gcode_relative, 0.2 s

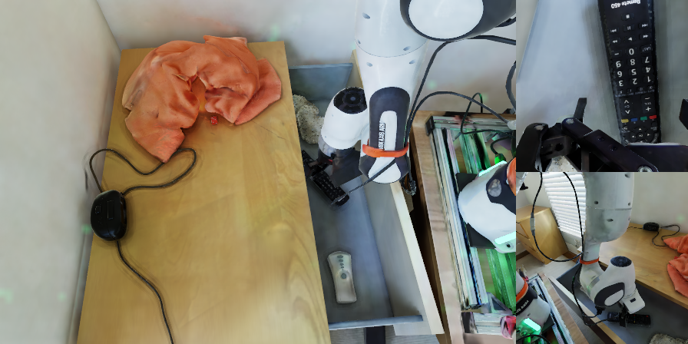R 321 -168 -173, -2 -4 -100, 85 52 -4, 85. Camera 483 290 695, 4 -45 -89, -100 -8 0

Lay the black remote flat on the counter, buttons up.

G91 G1 X0.9 Y-4.3 Z-0.1 A0.0 B0.0 C0.2 S85.0
